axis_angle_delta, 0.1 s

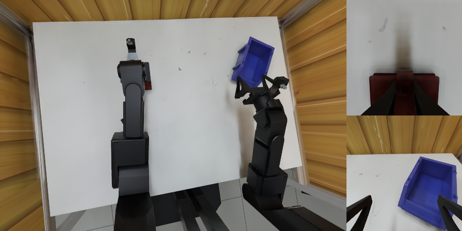R 444 -233 129, 93 -2 -38, -2 -100 0, 99. L 528 187 31, 29 -1 -96, -1 -100 0, 24. Camera 320 148 612, 4 -15 -99, -12 -98 14

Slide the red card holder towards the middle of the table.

right position: 0.0 -0.2 -0.1; rotation: 0.02 1.00 0.00 0.1
left position: -1.6 -1.7 0.5; rotation: 0.04 -0.97 0.24 1.2; gripper: 1.0
